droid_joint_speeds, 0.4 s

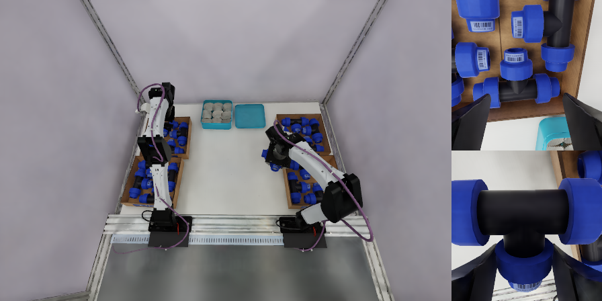R joints 25 85 67 -60 12 42, 253 -193 121, 29 -8 -95, -30 -96 -1, 55. L joints 0 139 146 -89 -26 -92, 492 348 141, 12 43 -89, 99 3 15, 75. Camera -159 -4 981, 49 5 -87, 1 -100 -5

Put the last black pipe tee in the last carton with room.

[-0.41, -0.12, -0.10, -0.09, 0.10, 0.29, 0.84, -0.01, 0.03, 0.06, -0.03, 0.00, -0.01, 0.12]
